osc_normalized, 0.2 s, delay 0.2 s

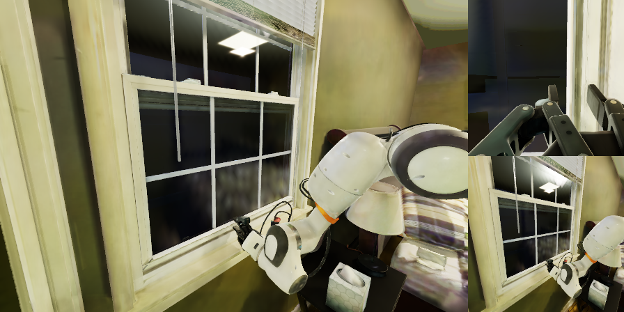R 771 53 269, 98 -20 0, 0 0 -100, 32. Camera 228 538 711, 74 -64 -20, -65 -76 1

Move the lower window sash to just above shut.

[-0.080, 0.018, 0.036, 0.000, 0.000, 0.000, 0.18]
